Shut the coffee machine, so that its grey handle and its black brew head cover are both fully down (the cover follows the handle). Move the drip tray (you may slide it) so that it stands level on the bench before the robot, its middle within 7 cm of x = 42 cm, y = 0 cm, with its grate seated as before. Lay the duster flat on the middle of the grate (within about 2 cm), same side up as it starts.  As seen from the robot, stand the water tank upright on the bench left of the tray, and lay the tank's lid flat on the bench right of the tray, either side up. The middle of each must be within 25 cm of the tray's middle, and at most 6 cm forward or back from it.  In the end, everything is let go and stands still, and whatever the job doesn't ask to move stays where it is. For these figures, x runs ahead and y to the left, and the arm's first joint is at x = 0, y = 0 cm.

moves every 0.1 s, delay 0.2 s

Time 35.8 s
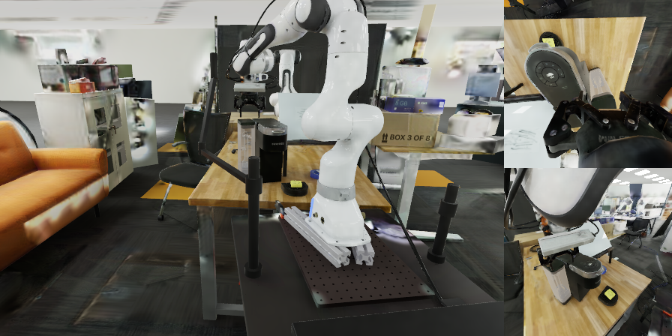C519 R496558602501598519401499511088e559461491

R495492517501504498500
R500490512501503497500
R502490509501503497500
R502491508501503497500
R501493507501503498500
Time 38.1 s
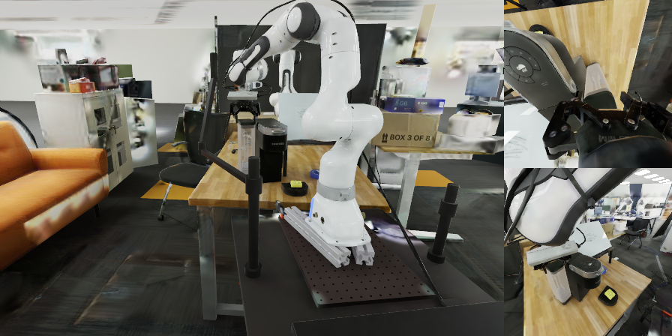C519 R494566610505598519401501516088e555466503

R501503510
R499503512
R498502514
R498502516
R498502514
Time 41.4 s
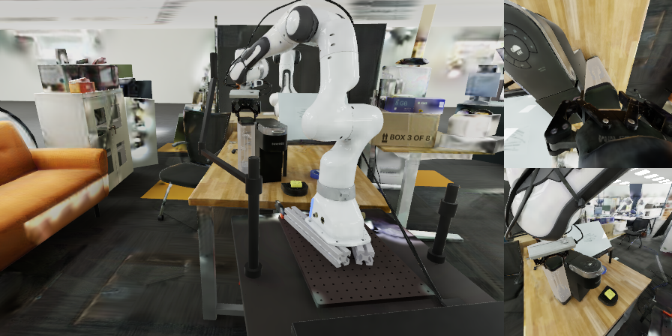C519 R495561618504598522401501515080e555467505

R496472488
R495485487
R494492488
R494493488
R494493488
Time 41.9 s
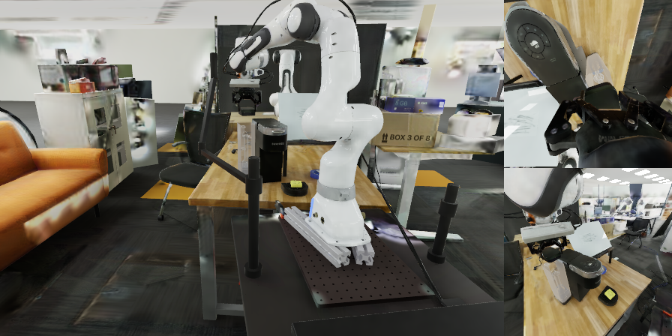C519 R495552618504597523401501515080e555466503

R495492490
R496492492
R499494495
R500497498
hold
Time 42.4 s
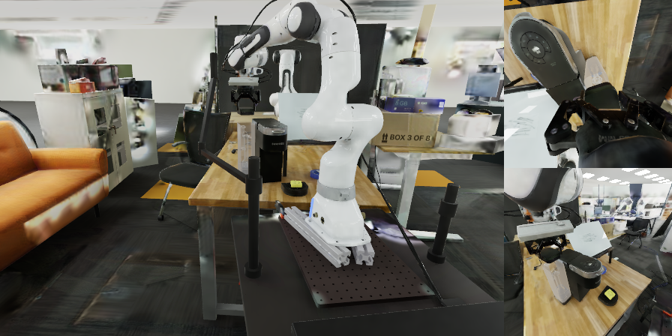C519 R494550615503598520401500515080e555466502

R501502500
R501503501
R501503501
R501503501
R501503501
R501503501
R501502501
R500501501
R500501502
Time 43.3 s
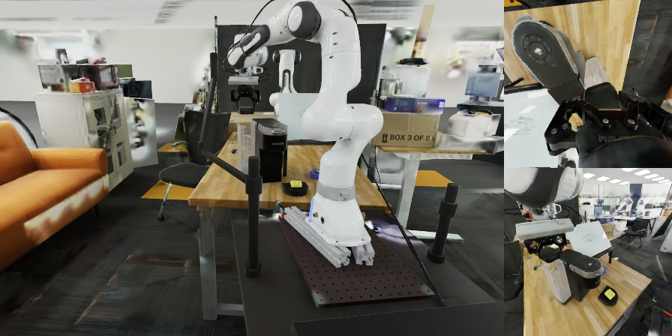C519 R494550615503598520401500515080e556465501

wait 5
R513499495
R526498488500501500490
R549498476498502501490
R567495464498503501490
R581492454497503501490
R588491448498503501490
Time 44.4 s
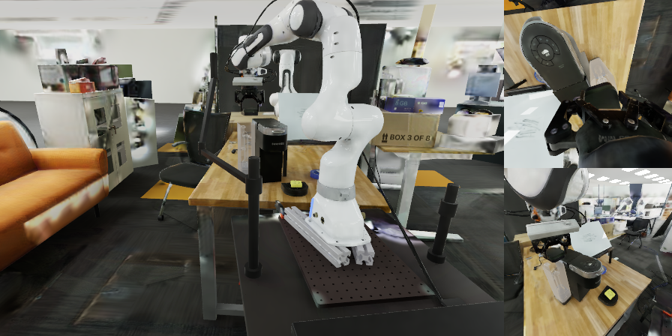C519 R501551613504598518401501516080e558464498

R589492443498503501490
R588493442498503501490
R586497442498503502490
R584500443498503502490
R582510444498503502490
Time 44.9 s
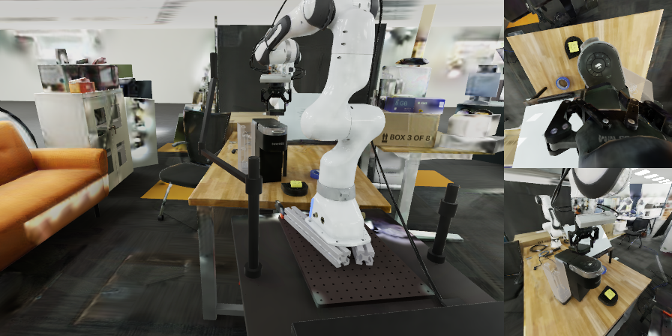C519 R537549598504599512402501521080e567457478

R580519446498503501490
R573535451499503501490
R566548456500503501490
R556563463
R549573469502502499490
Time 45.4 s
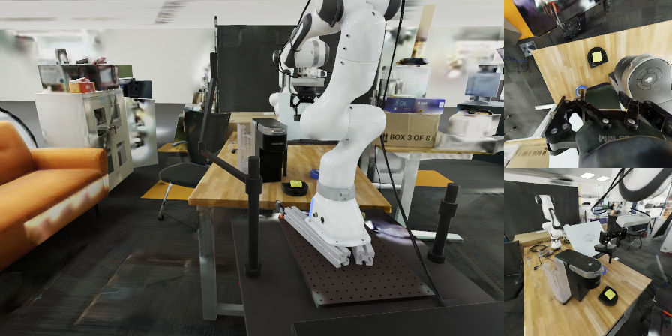C519 R566555583503600508403500526080e572456463

R539581476503501498490
R533587481503501498490
R529591486502501498490
R528593489502500497490
R527593491502500497490
